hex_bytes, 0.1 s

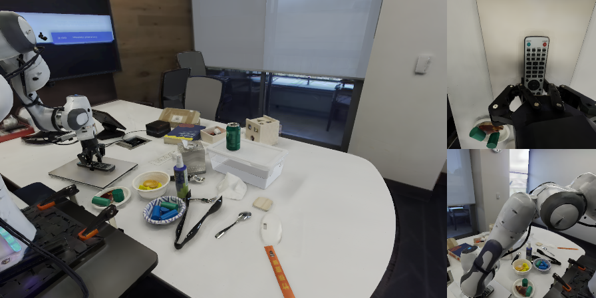R -628 583 1040, 0 100 0, 36 0 93, 50. Camera 614, -1 43 90, 100 2 0

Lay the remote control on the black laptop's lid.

8018057FC800800800380
